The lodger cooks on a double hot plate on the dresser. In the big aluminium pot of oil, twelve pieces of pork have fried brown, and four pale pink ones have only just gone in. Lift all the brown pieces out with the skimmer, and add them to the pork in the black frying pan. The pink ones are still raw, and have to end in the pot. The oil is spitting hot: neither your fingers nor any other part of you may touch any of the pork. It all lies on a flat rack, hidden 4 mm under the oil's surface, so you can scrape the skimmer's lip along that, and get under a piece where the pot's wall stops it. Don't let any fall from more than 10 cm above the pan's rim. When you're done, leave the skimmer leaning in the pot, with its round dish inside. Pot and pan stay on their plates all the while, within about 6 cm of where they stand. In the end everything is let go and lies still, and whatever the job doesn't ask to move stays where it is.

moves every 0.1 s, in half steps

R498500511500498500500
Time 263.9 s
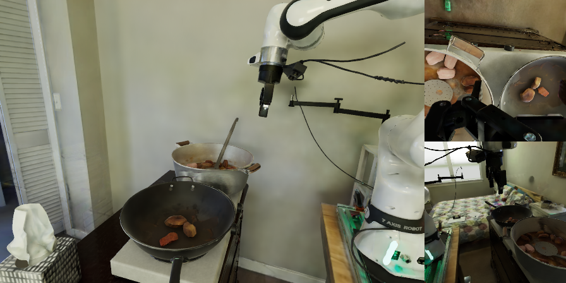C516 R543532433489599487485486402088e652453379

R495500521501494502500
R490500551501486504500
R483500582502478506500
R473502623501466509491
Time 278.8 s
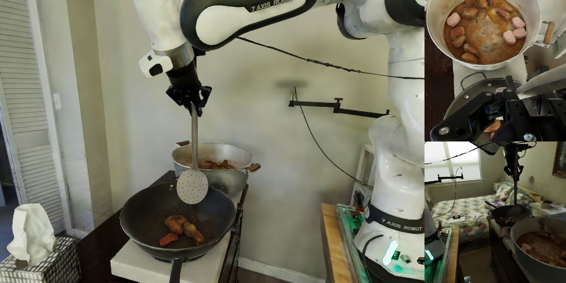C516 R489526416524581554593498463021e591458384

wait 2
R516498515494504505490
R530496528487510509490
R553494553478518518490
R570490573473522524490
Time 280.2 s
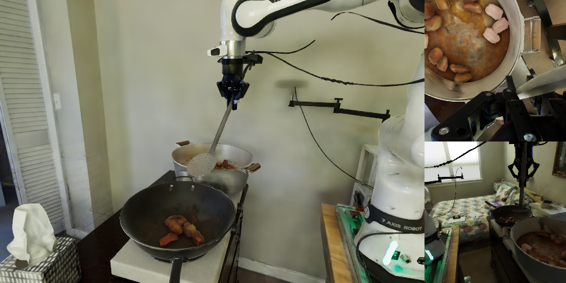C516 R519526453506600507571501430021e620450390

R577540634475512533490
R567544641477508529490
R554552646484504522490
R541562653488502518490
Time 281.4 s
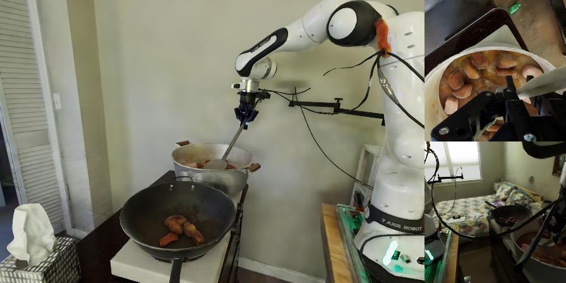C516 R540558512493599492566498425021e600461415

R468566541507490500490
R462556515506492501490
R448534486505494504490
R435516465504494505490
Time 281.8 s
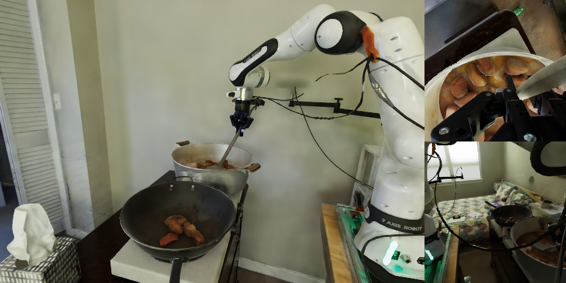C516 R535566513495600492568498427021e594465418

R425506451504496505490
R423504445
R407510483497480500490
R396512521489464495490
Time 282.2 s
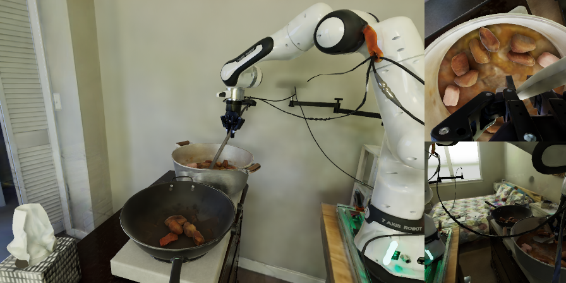C516 R523566507495600492572498431021e591467417

R416514538488464494490
R428528530488470497490
R439536514488476501490
R479528481494502509490
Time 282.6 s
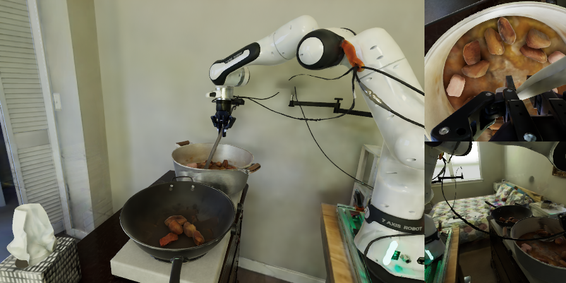C516 R514567510499599487580493440021e584474422

R500522458497514512490
R533514427505534516490
R541506424506536515490
R555504381510552520490
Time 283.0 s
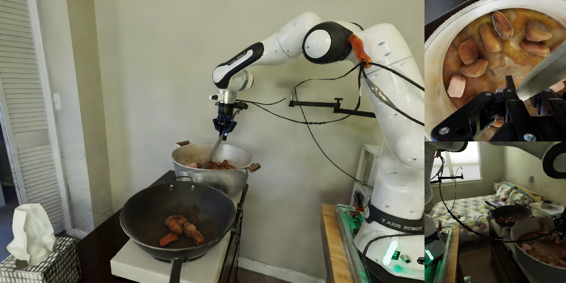C516 R515570506494599488574497432021e586471420

R565508347512564523490
R548512372506548523490
R534512407500524517490
R484514477490484507490
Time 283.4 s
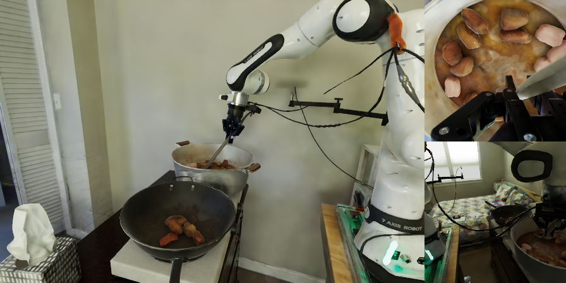C516 R522569494483598495556505417021e598460409

R467516506490474503490
R439518552485452496490
R437518550485454496490
R417522562482444496490
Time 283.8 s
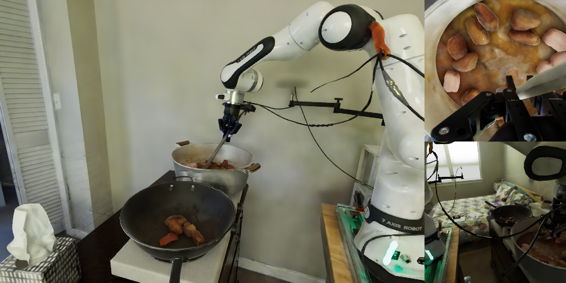C516 R518570500486598488568501427021e592465415

R404526569480440497490
R417526552483450497490
R459530522486476505490
R503530493489502513490
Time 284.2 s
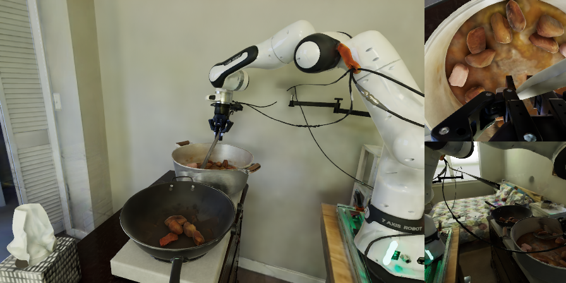C516 R510571508491598481580496440021e584477425

R550546467486524522490
R580558450483538532490
R578570458479532535490
R567574469476522535490
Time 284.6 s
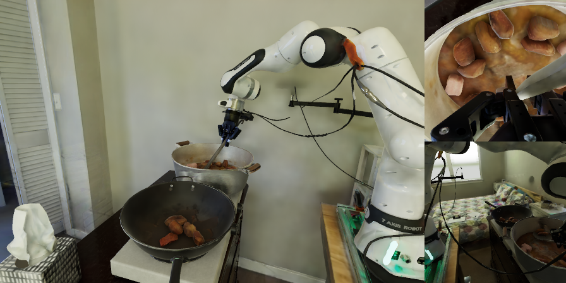C516 R519580507476594474571498429021e588473426

R544540483483510527490
R528506495491502519490
R517472503498498511490
R511448505503496508490
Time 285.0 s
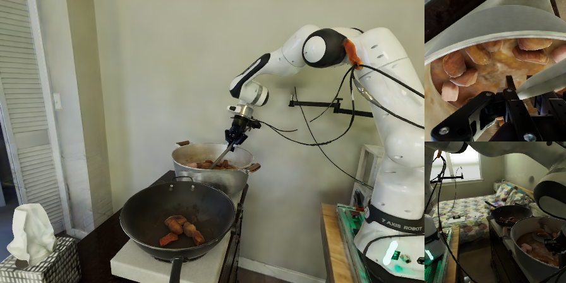C516 R525583507469590470567499426021e592473428

R516422498502496506490
R526402491501496504490
R540388481
R551382471
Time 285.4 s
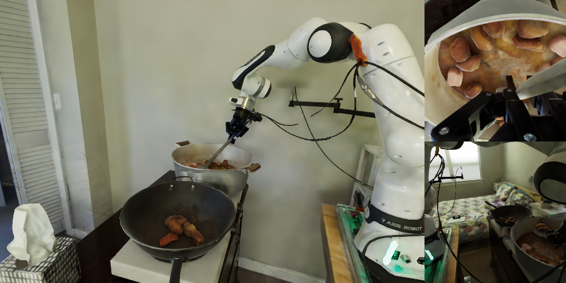C516 R525572508467590471569502427021e595469425

R549382452
R546386434500498497490
R536396410502498496490
R528402391503496493490
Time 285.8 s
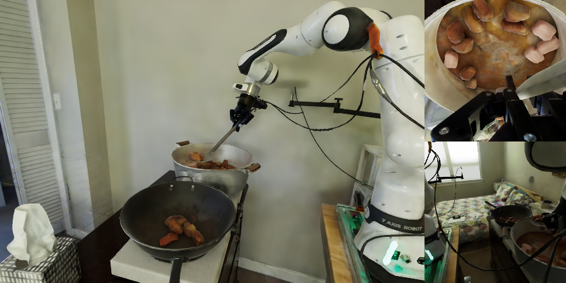C516 R529556502467590471569502428021e602462418

R508414368504496492490
R495424353506496491490
R481436341509498489490
R473444337514500485490
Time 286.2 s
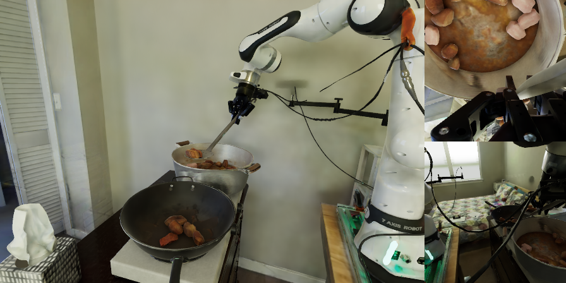C516 R525544483473592471571499430021e609455406

R462454338520502483490
R454460341525506480490
R450466346530508473490
R448468353534510468490
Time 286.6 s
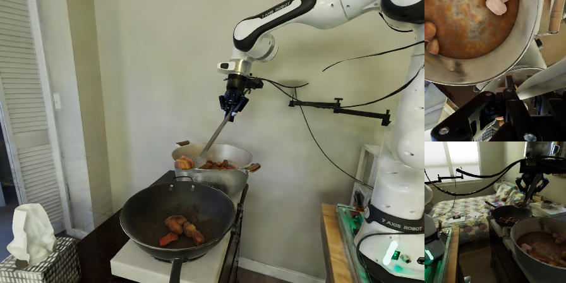C516 R516538459486597480570496429021e615451396

R446470364539512465490
R445472372541514461490
R448470380539516455490
R445466389539520452490
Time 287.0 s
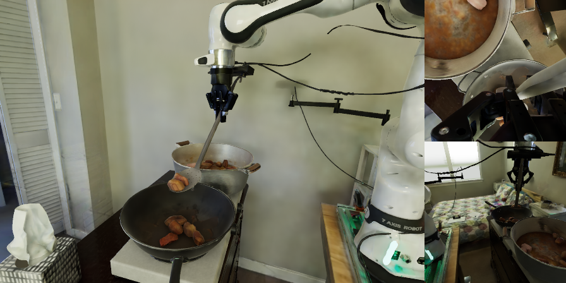C516 R508534435506600498565494424021e612451391

R433466400541520451490
R423468407541522448490
R418474416543520450490
R413476424541520451490
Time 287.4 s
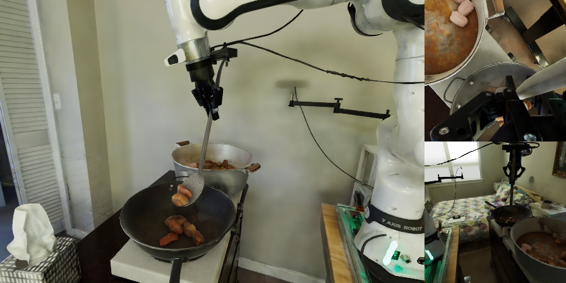C516 R501529417532593515556494418021e596457390

R417482439537518459490
R423484452531518465490
R439490477521512478490
R456492497512508489490
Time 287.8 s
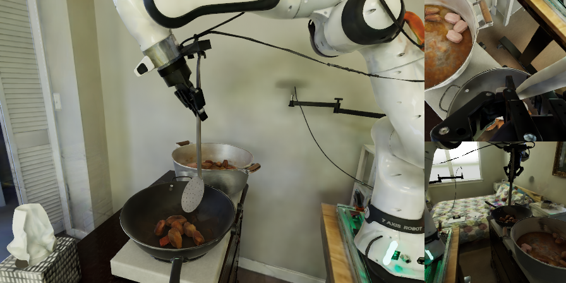C516 R493528408549583525551496414021e575469388

R471492511508506497490
R486486518506504501490
R492484516506502501490
R495486514
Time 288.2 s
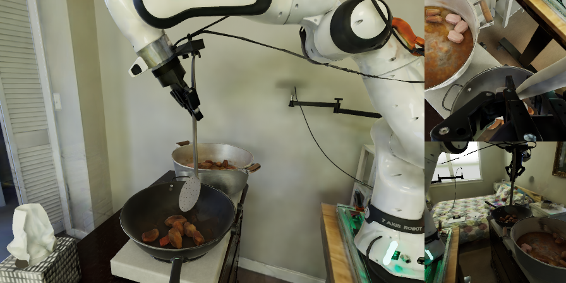C516 R491527408550583525549496413021e571473388

R495494511
R497500507
R498506501
R500506500
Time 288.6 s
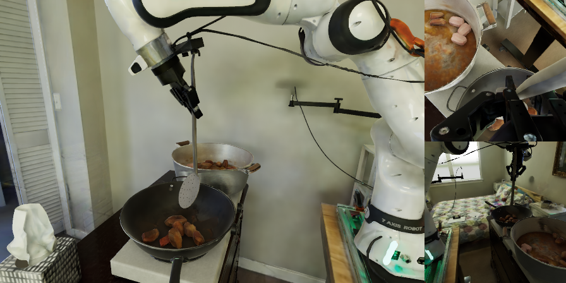C516 R491527410551582526548498413021e570473389

hold
hold
hold
R500496497
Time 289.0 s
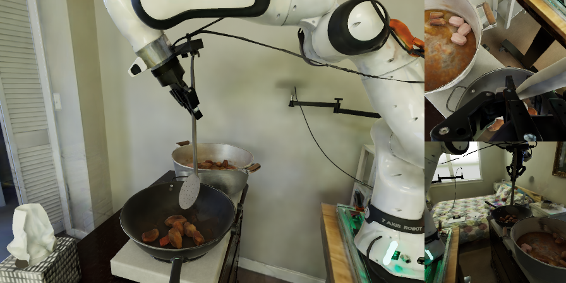C516 R490527410551582526549497413021e570474389

hold
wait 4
R515488511501504504490
R527476520501508509490
R548460539500514517490
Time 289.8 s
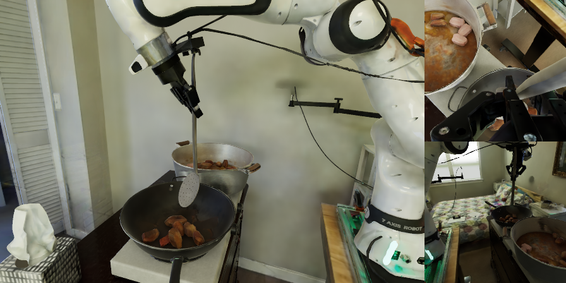C516 R491525411550583526547499412021e572472389

R564450555499518523490
R582450569495522531490
R598454575493526535490
R611468582490526537490
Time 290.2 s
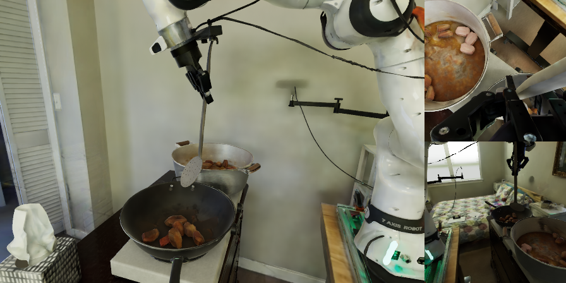C516 R500515422542588521538504408021e586462391

R619480587491526539490
R626502592489526540490
R625518595489524540490
R625540597486520539490
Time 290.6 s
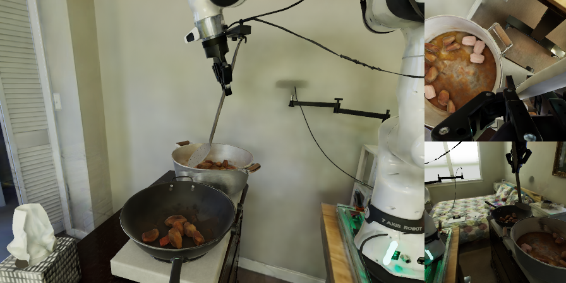C516 R515512438529595514523507403021e606453391

R621556600486516539490
R615574602486514539490
R610586601488512538490
R600598598490510537490
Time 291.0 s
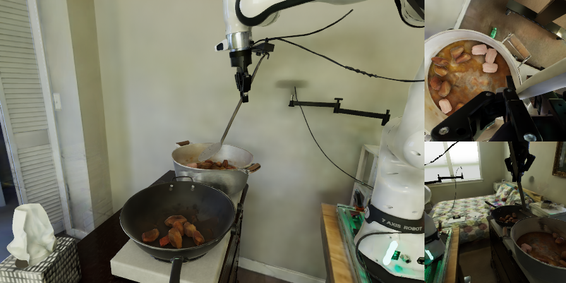C516 R532520457516598508513506401021e622450389

R592606596490508537490
R581614592492506533490
R573618591493506532490
R559618585494506529490
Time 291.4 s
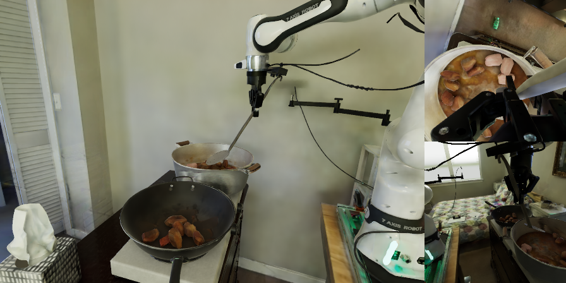C516 R546536473505600505508504400020e628449389

R549618581494506526490
R534614574495504524490
R520612572496504522490
R503606562498504518490
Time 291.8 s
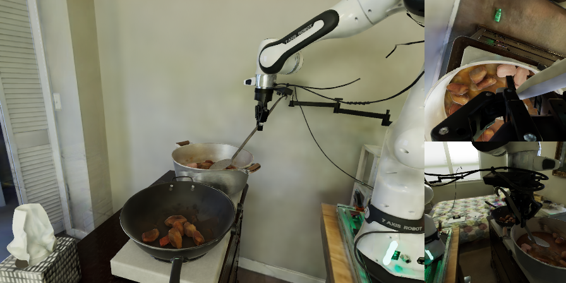C516 R553552483497600502505502400020e626450393

R491598556499504516490
R471582538498504511490
R457568526500502510490
R434542521501502509490
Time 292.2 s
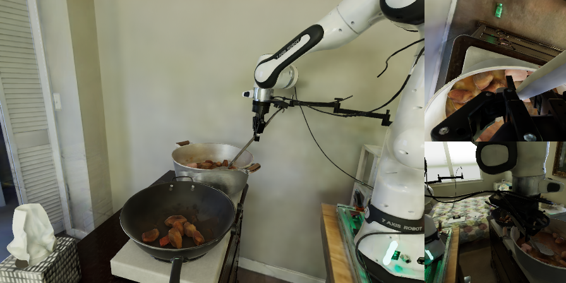C516 R551564487495600501503501400021e619451398

R414524518501500509490
R397512515500500507490
R391508517500502507490
R390508518499506506490
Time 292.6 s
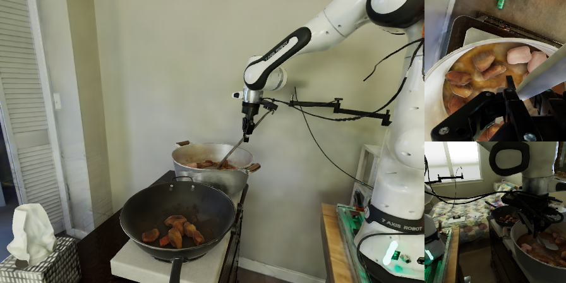C516 R540565488494600502506502400021e613453401

R392510518499508506490
R410516553491490509490
R427522587484474512490
R432532601482466516490
